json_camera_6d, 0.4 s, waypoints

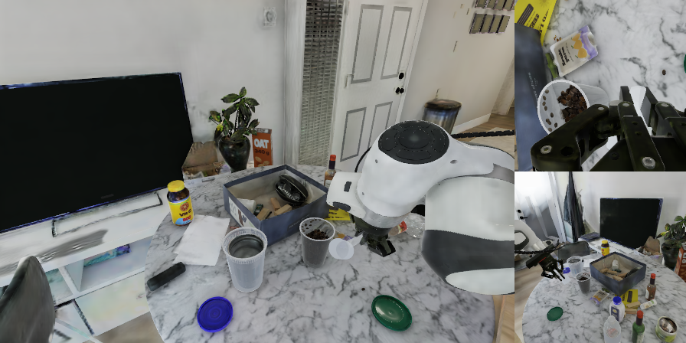R 244 152 573, 17 55 82, 34 75 -57, 15. Camera 589, -3 -89 -46
{"arm": {"position": [0.244, 0.152, 0.573], "rotation": [0.926, -0.373, 0.055, 0.336, 0.750, -0.570], "gripper": 0.015}}

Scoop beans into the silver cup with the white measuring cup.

{"arm": {"position": [0.225, 0.116, 0.584], "rotation": [0.806, -0.538, -0.248, 0.438, 0.823, -0.361], "gripper": 0.000}}
